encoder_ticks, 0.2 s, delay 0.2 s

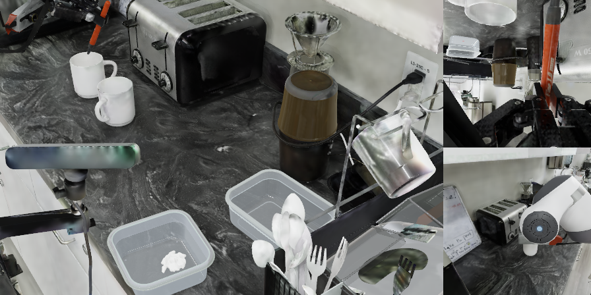R joints 44 12 -11 -125 -72 108 132, 565 108 207, 50 -77 -40, 83 55 -1, 12. Camera 91 -1063 761, 45 66 -59, 83 -56 0
2548,2189,1926,626,1229,3276,3546,12

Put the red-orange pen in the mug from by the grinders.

2556,2186,1927,625,1195,3270,3555,0
